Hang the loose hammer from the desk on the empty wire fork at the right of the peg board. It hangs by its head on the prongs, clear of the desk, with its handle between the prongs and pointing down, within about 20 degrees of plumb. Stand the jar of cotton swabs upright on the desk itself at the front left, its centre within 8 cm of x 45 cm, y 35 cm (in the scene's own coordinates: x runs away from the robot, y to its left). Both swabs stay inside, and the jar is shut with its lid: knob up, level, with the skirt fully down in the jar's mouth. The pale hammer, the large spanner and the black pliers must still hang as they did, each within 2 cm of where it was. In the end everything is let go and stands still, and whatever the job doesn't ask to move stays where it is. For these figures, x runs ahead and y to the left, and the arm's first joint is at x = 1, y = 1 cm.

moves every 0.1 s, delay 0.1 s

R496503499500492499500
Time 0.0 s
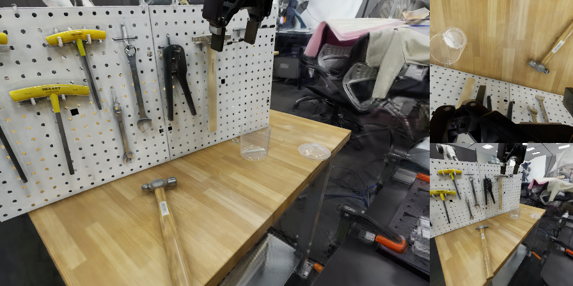C529 R513516362485597517433502426088e623408304

R492506497501484498500
R488509496501477497500
R484510495501474497500
R482510496501472497495
R480509497501472497495
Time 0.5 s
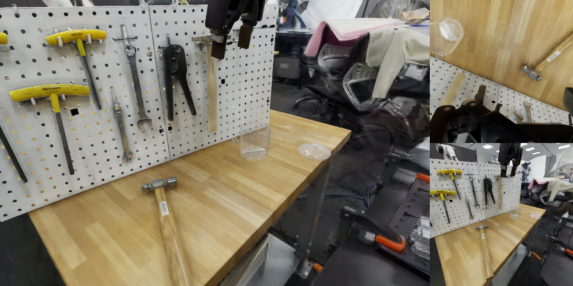C529 R511519360485598515452506412087e621408306

R480509497501471497494
R479510497501471497500
R479511497501471497500
R479512497501471498500
R479513497501471498500
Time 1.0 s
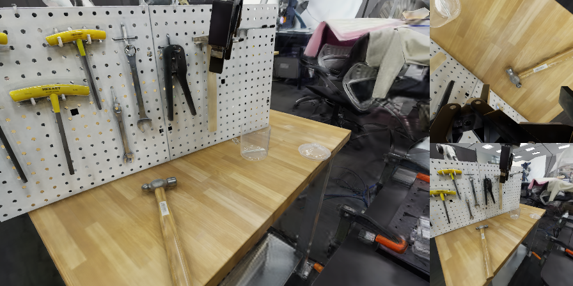C529 R506523358485598511485509401081e615408311

R479514497501472498500
R479516497501472498494
R478517497501472498494
R478519497501471498494
R478519497501471498500
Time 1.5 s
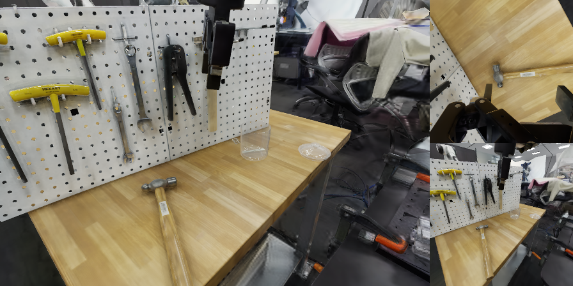C529 R501530356485599507520510403075e609409316

R477520497501471498500
R477521497501471498500
R477522497501472498500
R477524498501472499500
R477525498502471499494
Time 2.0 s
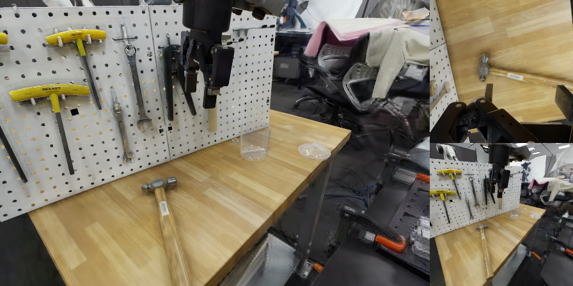C529 R496538354487599503552510415074e600412321

R477525498502471499494
R477526497502471499494
R476527496502471499500
R476528497502471499500
R476529497502471499500
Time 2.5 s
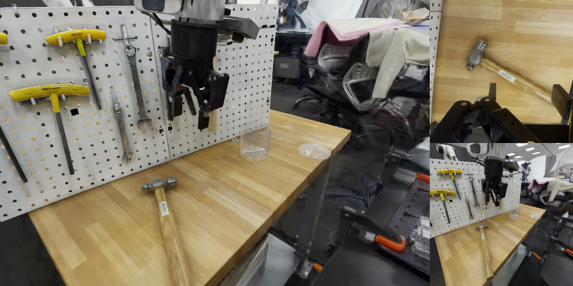C529 R491548352489599501578510439066e591416327

R476529498502471500500
R476530498502471500500
R477531499502471500494
R477532499502471500494
R476533500501471500494
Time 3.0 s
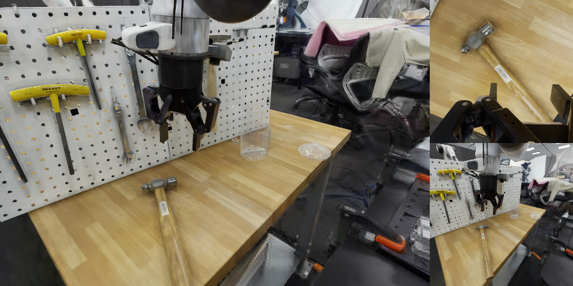C529 R486559350491600500595509470060e582422333

R476533500501472500500
R476534500501472500500
R476535499501472500500
R476533499501473500500
R478530499501476501500
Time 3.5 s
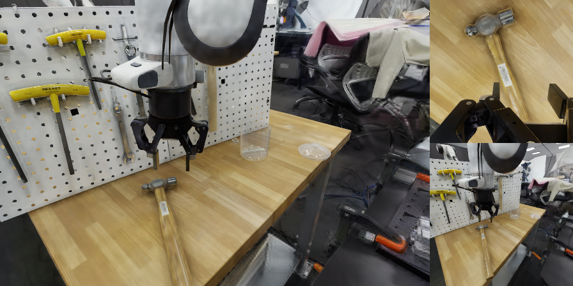C529 R481572348493600499600507504059e573430338

R479525500500479501500
R483516502500486501500
R485512502500488501494
R487509502500489501494
R488509502500489501495
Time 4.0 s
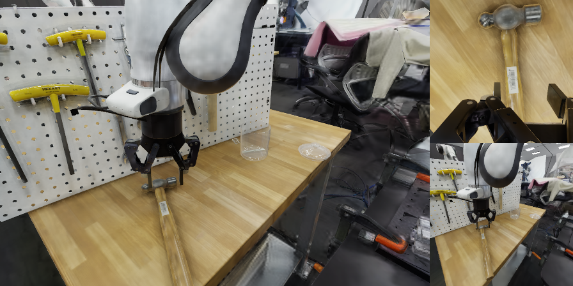C529 R478579348494600498597506523053e568437342

R489509502500490501500
R490509502500491501500
R490509502500491501500
R490508501500491500500
R491506502500493501500
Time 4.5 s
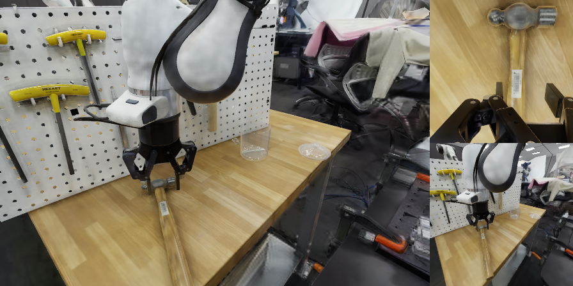C529 R476583347494600497594506532053e566440343

R492503502500496501500
R493501502
R494499503
R494499503
R494499502
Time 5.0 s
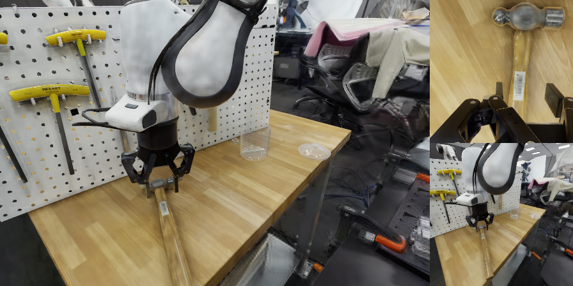C529 R475584347494600497594506534053e565441344

R495500502
R497500501
hold
hold
hold
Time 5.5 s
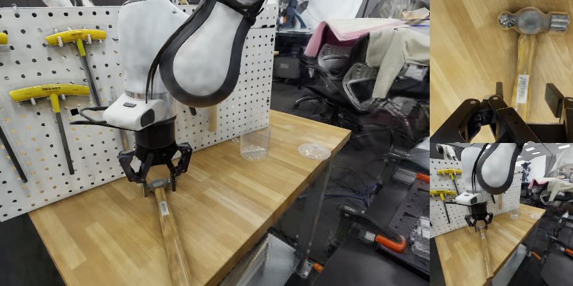C529 R474584348493600497593507535053e565442345

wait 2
R502510500
R502519500
R502522500
R500523502
R498521502
R497518503
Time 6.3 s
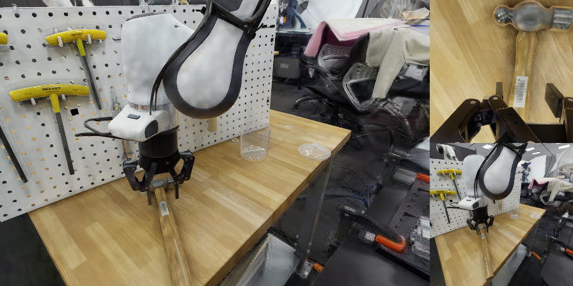C529 R475589347495600496593506536053e563445346

R497515502
R496513502
R496511501
R496510501
R496511501
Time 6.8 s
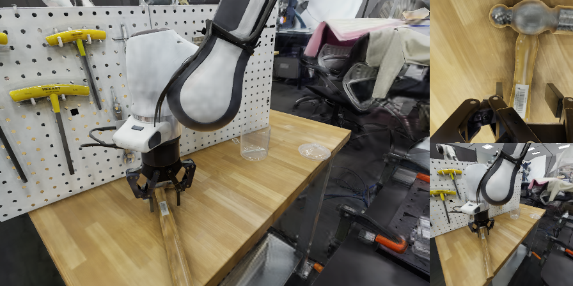C529 R475594348495600495593507537053e561448347

R497509501
R497507501502501501490
R497504501502502501490
R497502501502502501492
R497501501502502501500
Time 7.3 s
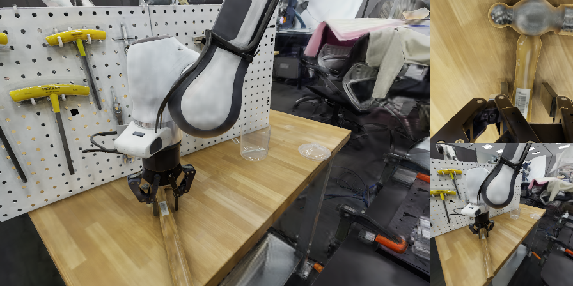C529 R475597348495600495593507537042e560450347

R497501501502502501500
R498501500
R498500500
hold
hold
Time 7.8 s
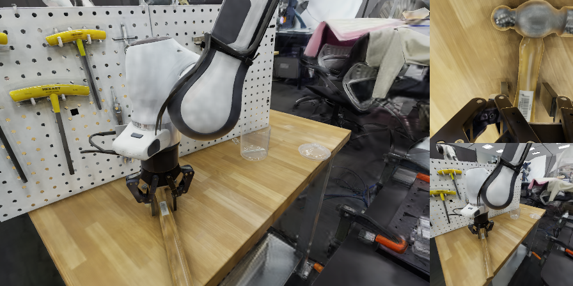C529 R474597348494600497593507536042e560450346

hold
R501500501500500500460
R501500500500500500460
R503497500500500500461
R503496500500500500471
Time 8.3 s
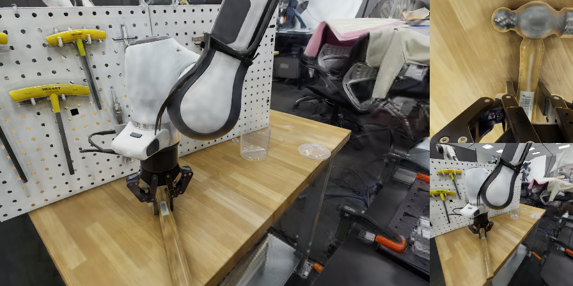C529 R474597348493600497593507535024e560450346

R503496499500499500476
R503496499500499500476
R503496499500499500476
R503496499
R503496499
R503496499
R503496499
R503496499
R503496500
R502496500
